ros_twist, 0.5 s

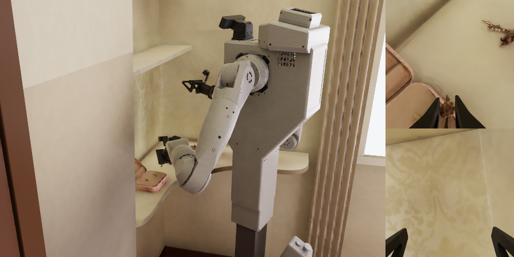R 537 -172 420, 94 21 26, 27 -94 -20, 90. L 436 184 87, 67 -25 -70, -45 -89 -11, 16. Camera -704 1462 891, 56 -76 -34, -81 -59 0

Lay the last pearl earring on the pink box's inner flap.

right_twist: {linear: {x: 0.000, y: 0.000, z: 0.000}, angular: {x: 0.00, y: 0.00, z: 0.00}}
right_gripper: {position: 0.089}
left_twist: {linear: {x: 0.007, y: 0.147, z: -0.049}, angular: {x: 0.01, y: -0.02, z: 0.23}}
left_gripper: {position: 0.011}
